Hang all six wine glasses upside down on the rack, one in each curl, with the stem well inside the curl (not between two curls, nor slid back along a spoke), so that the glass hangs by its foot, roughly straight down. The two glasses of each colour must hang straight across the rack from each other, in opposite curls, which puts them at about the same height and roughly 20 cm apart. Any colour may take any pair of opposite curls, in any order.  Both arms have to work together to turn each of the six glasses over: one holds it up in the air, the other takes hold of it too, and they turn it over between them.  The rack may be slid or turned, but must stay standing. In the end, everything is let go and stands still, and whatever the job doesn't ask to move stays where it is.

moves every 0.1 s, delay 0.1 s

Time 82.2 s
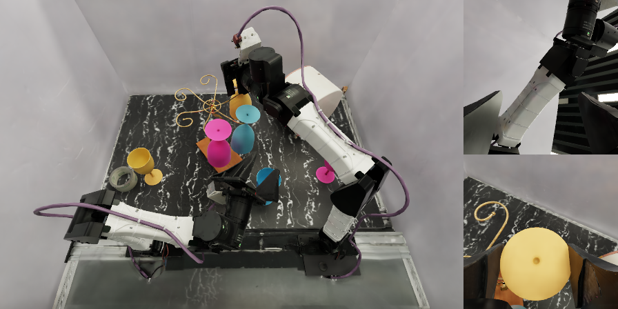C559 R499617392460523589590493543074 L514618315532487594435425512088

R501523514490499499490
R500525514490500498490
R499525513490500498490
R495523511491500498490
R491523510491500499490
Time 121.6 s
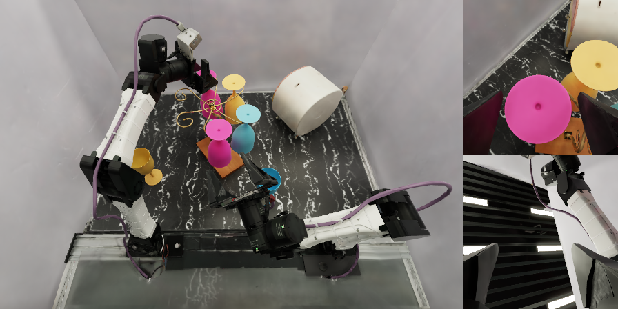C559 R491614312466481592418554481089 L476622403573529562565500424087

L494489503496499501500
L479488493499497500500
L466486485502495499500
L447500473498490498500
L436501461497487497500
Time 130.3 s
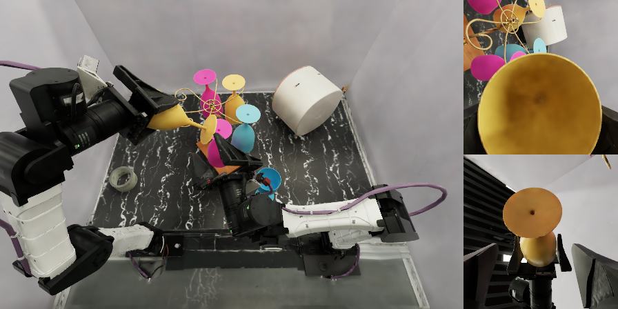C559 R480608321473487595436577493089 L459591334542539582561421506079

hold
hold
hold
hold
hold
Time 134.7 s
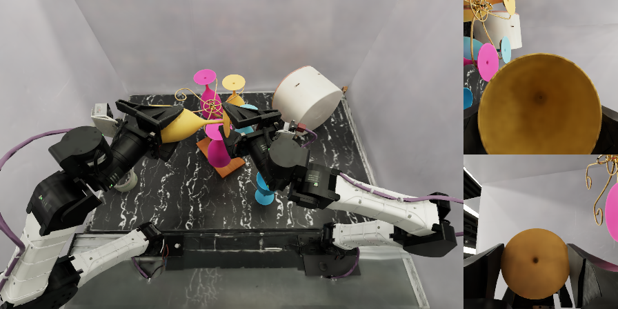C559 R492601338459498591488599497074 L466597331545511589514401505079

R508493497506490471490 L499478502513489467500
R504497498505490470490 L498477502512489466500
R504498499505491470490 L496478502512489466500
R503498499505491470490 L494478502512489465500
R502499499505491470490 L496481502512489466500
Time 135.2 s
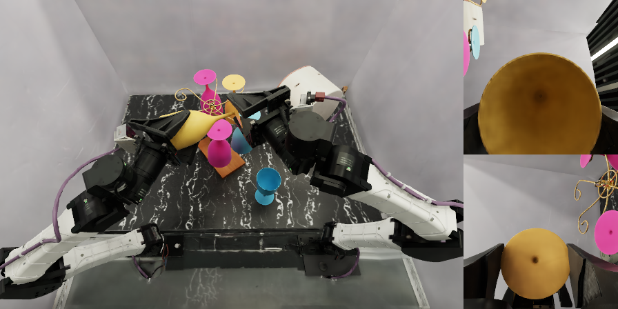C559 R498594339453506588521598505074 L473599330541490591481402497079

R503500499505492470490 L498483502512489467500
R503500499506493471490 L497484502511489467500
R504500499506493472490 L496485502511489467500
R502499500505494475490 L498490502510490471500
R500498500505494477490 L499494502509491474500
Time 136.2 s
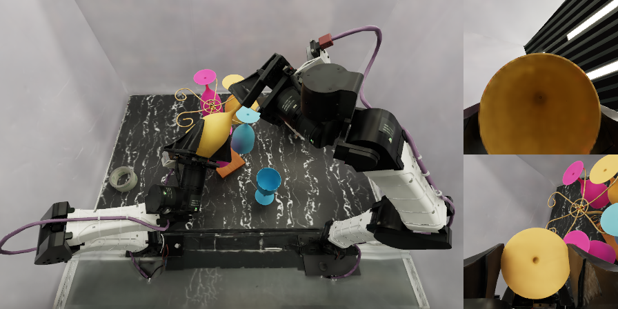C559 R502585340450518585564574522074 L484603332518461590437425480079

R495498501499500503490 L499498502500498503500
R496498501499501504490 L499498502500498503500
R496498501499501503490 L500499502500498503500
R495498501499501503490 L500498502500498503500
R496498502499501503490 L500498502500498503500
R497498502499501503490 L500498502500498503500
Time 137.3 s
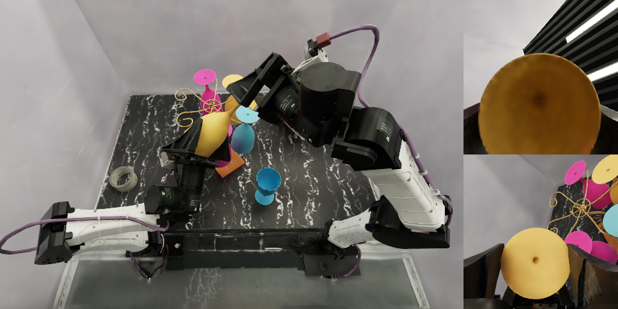C559 R501585340450517585563574523074 L483603332516461591437425479079

L504500499501501503500
L504500499501501503500
L505501499
L505501499
L505502500
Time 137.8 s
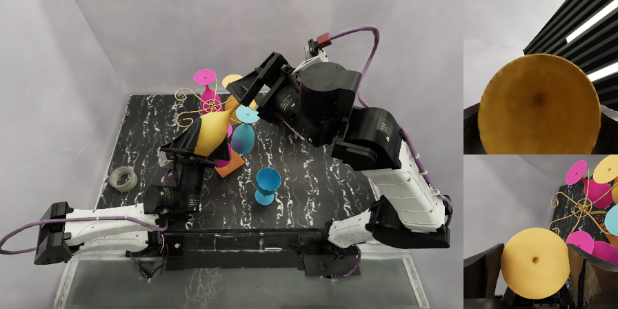C559 R501585340450517585562575522074 L483602332516461591438425478079

L505502500
L505502499
L504502499
R498499500 L504502500
R498499500 L504502500
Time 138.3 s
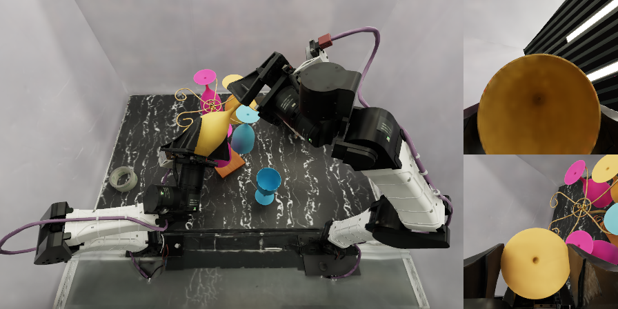C559 R502585340451518585562576520074 L483602332516461591438424478079

R498499500 L503502500
R499499500 L502501500500501500514
R500500500500500500490 L499500501500500500510
L499500501499499500508
R502498499 L496502503498498499500
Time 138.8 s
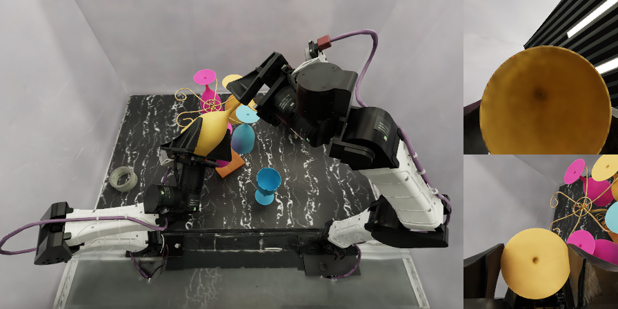C559 R501586341451518585561577518074 L484602331518459589439424478087

R505496497503498498490 L487506501497497497500
R505495497504498497490 L480511498497496497500
R505495497504498497490 L469521495497496497500
R505496497503498497490 L459532493496495497500
R506495498503499498490 L451536492495494494500
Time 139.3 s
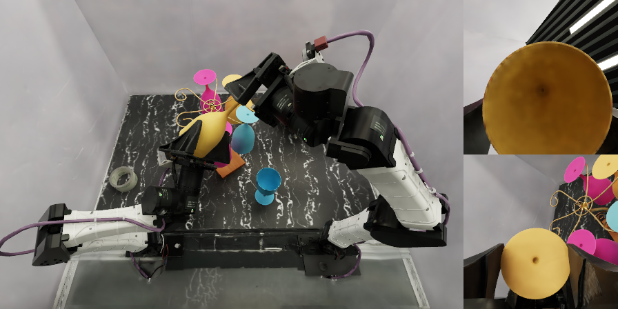C559 R500586341451519585561577518074 L482604330521458589441422477088

R506495499 L449535492494494492500
R507494499 L458533492490497488500
R507495500 L466532493487499484500
R506497500 L482536487483506483500
R503500501 L495542482480512484500
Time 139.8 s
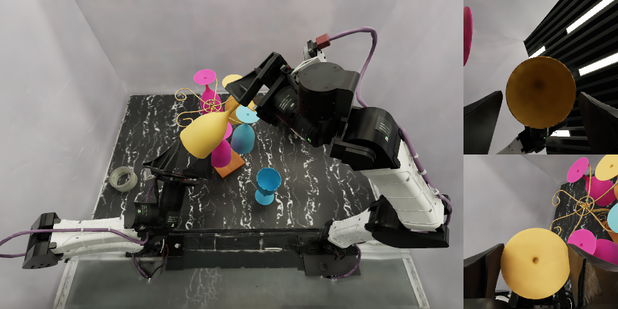C559 R501585340449517584561576521074 L472613323523458588437425481088

R501503502 L508544475478516487500
R499505503 L514541472476517489500
R499505503 L524533476476512492500
R499505502 L533529480476506496500
R494503500502498498490 L538520488478499498500
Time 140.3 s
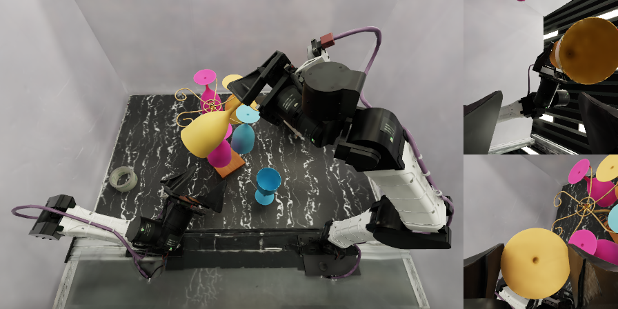C559 R501584339449516584560577522074 L483624308547471583432428513088

R489500498504496497490 L538507492479494496500
R477500494510491495490 L523499498483492493500
R466500489515487492490 L510498502486491493500
R449508485521482487490 L493499507488491493500
R440511483526480485490 L486500510489491493500
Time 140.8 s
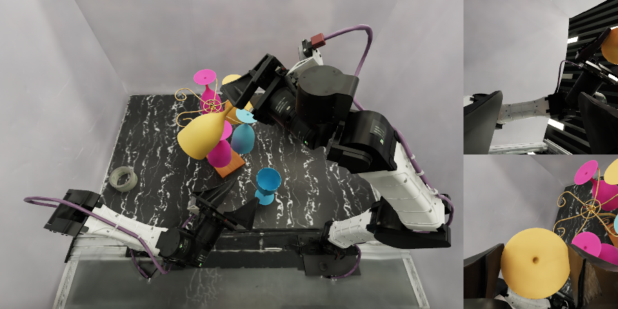C559 R496584338445512582562572531074 L502627301552483584438425523088

R432523485527477483490 L483500511490492493500
R427535488527476482490 L483501511491492494500
R432543495527475480490 L483500510491492494500
R438548498528474478490 L482499510492492493500
R449544501530475481490 L483499510492492494500
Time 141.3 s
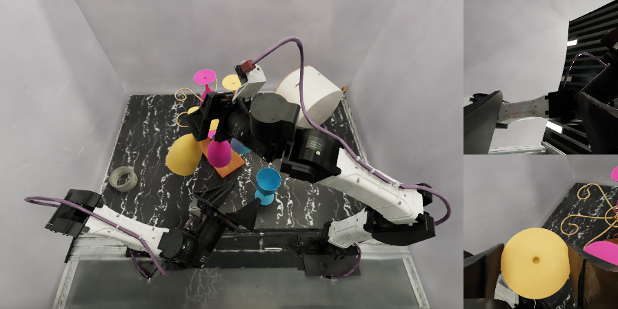C559 R474598334428508569564544562074 L503628301551484584437426525088

R456538504532475484490 L485499509493493495500
R470531511530479489490 L488501508495494497500
R479526516528483492490 L492501506497496498500
R491520519520488495490 L497502503498497500500
R498514520513493497490 L500503501
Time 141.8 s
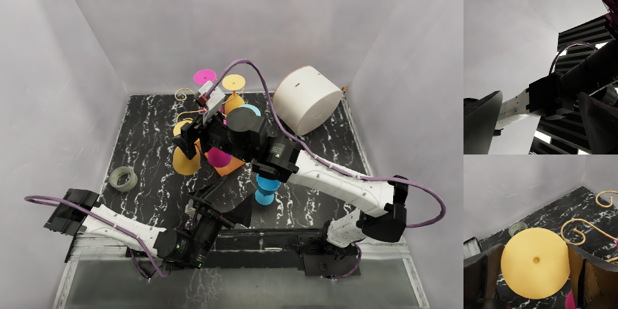C559 R463614338415507553553510584074 L498627303545487588431432525088

R501508520507496499490 L502503500
R502507519504498500490 L503502499
R499509512 L503501498
R497512506 L503501498
R495512501500497498490 L503501498
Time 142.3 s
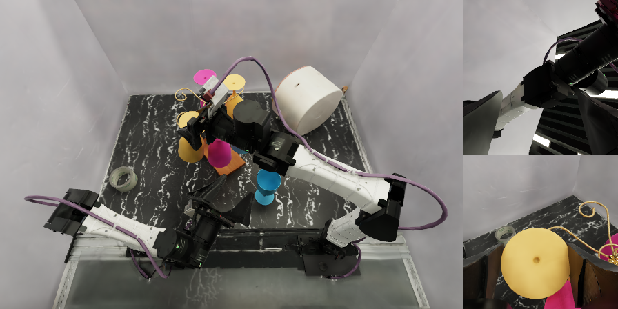C559 R465615346415503553553504585074 L498627304544488589431432525088

R495512499500497498490 L503501499
R496511500500498498490 L502501499
R496511500500498498490 L502501499
R496510500
R497508500
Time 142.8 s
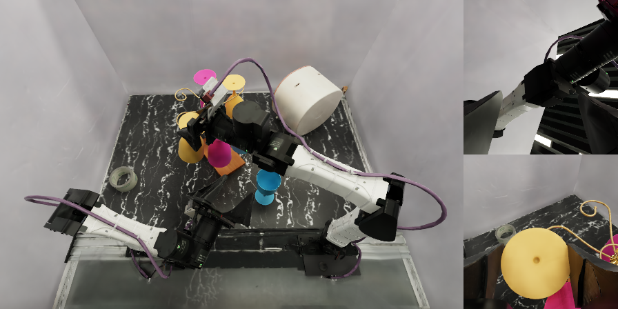C559 R464616346414504552552503585074 L498627304544488589431432525088

R499503500
hold
R501497501
R501497501
R501497501
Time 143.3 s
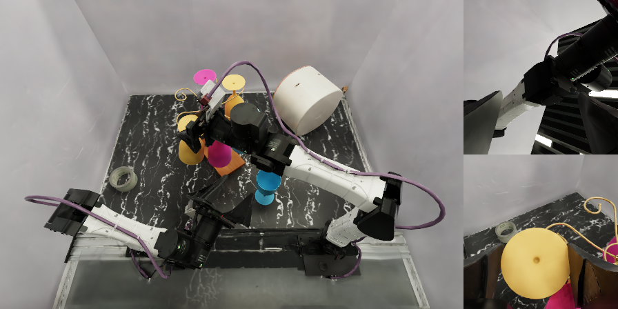C559 R463618346414505551551503586074 L498627304544488589432431525088

R501498500
R501498500
R501498500
R501498500
R501498500
hold
R501498503
R501498506499499501490
R505495513
R507491519500500502490
R506495522499500500490
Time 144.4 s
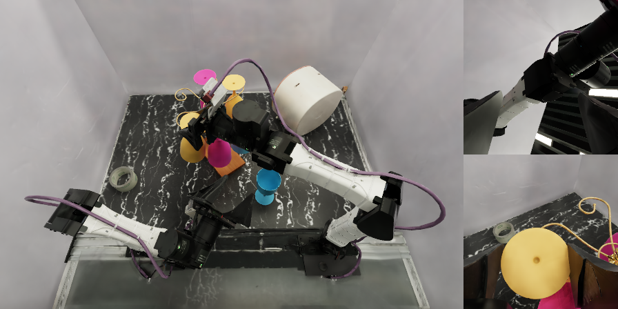C559 R465618349414505551552503586074 L499627303545488589432431525088

R504501522498500497490
R500506521497500494490
R498510520496500492490
R493510519495499491490
R490509518495499490490
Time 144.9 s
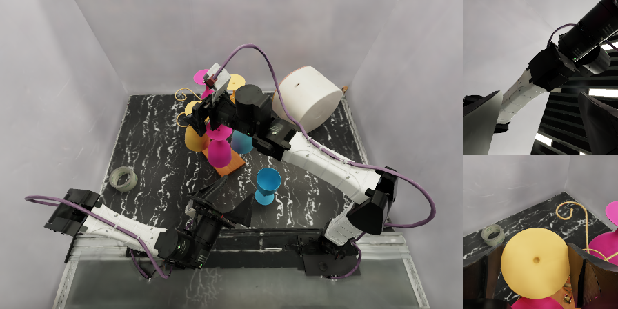C559 R467617359416507554554503584074 L499627303545488589432431525088

R484508513495499491490
R481509508496500491490
R478511501496500491490
R477510496496500492490
R477508492496500492490
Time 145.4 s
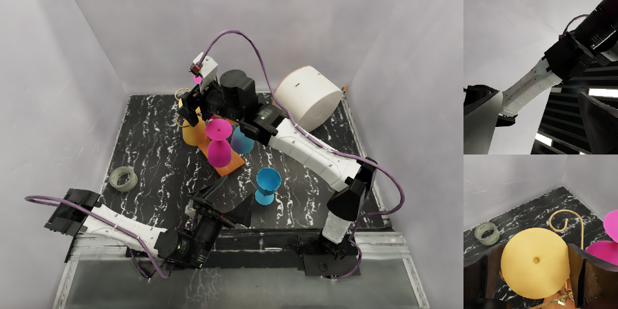C559 R461618365417515554555501584074 L499627303545488589432431525088

R480507490497500493490
R484506491497500493490
R487507491497501494490
R489507490497501494490
R491507489498501494490
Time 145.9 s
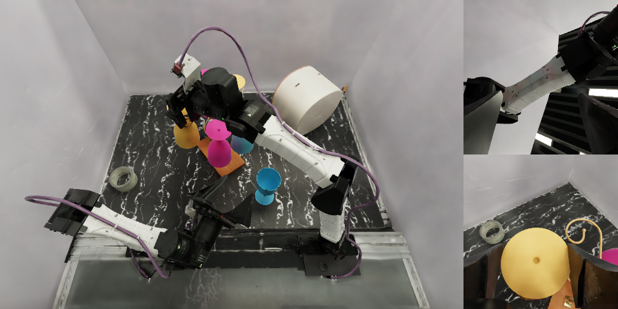C559 R453617363417519552553501585074 L499627303545488589432431525088

R493507487498500494490
R495506487498500495490
R500500485499500496490
R505494483499500497490
R508498484499500496490
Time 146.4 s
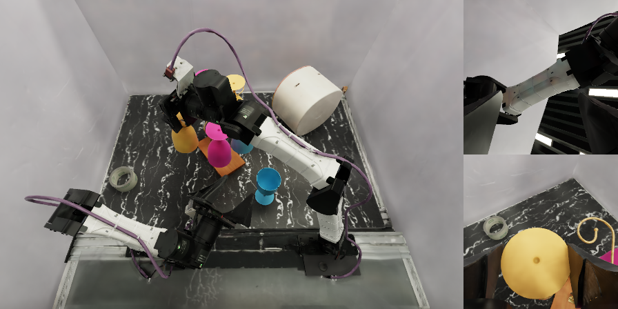C559 R451618360417523551552500585074 L499627303545488589432431525088

R512500485498499495490
R515497490499500496490
R519493494499500497490
R515493496
R510495497
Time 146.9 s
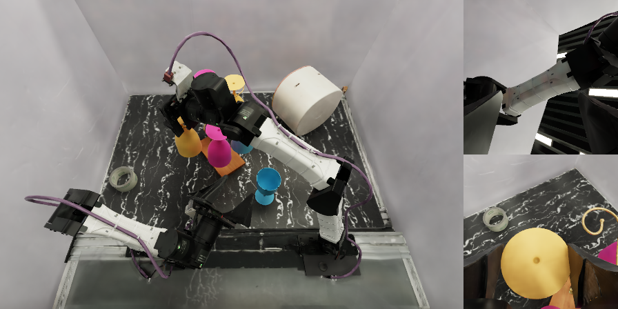C559 R452621358418528550552499586074 L499627303545488589432431525088

R508496498
R507497497
R506495495
R506495495
R506494495
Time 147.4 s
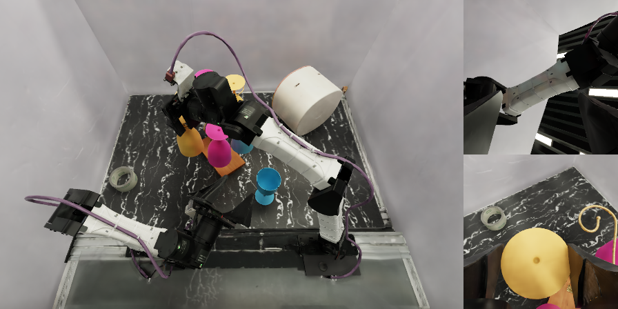C559 R453621358419529550552499585074 L499627303545488589432431525088

R506494495
R506493495
R506491495
R505493496
R502498498
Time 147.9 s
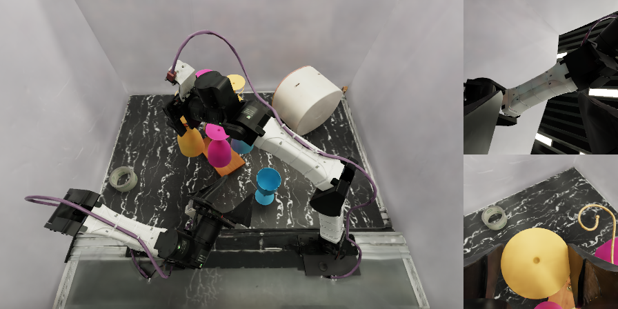C559 R454620357418528550552499585074 L499627303545488589432431525088

R500504500
R498507501
R498507501
R498506502
R497505502
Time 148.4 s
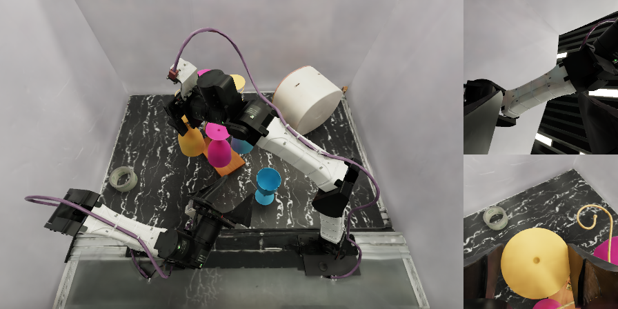C559 R455618357418528550552499586074 L499627303545488589432431525088

R497504502
R497504502
R497504502
R497504502
R499500501500500501490
R500495500501500503490
R500498499501500504490
R500502499502500504490
R502502498502500504490
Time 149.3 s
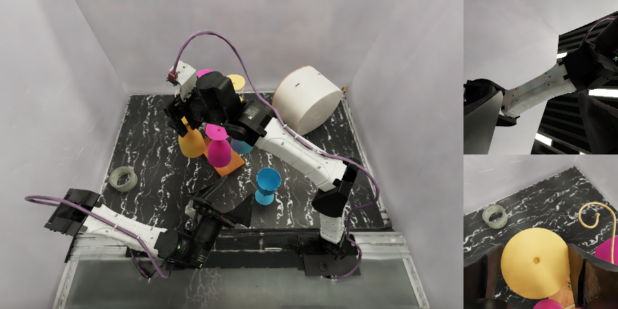C559 R454622357418530549552499586074 L499627303545488589432431525088

R504493497503500505490
R507485495503500506490
R507489495502501504490
R505493497501501503490
R503496499500501501490
